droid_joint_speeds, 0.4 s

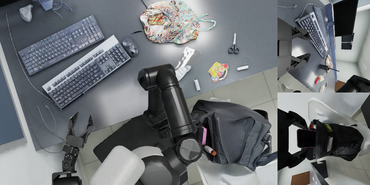R joints 97 -159 -19 -126 -165 33 -61, -99 -348 63, -63 -63 -45, 71 -71 -1, 83. L joints 25 40 -14 -125 20 9 -20, 356 64 94, 59 -75 -28, -79 -62 0, 58. Camera 242 -190 1432, 3 -2 -100, -62 -79 0

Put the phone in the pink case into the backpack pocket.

[0.11, 0.02, -0.03, 0.15, 0.04, 0.06, -0.01, 0.31, 0.00, 0.00, 0.00, 0.00, 0.00, 0.00, 0.00, 0.36]
